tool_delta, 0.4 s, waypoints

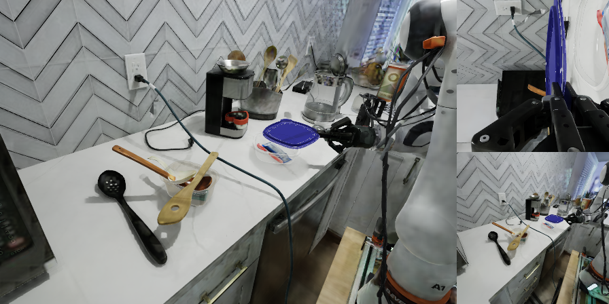R 336 370 750, -100 3 9, 3 100 -1, 9. Camera 496, 4 52 85, 100 -7 0

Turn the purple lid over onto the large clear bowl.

R519515519500501500491
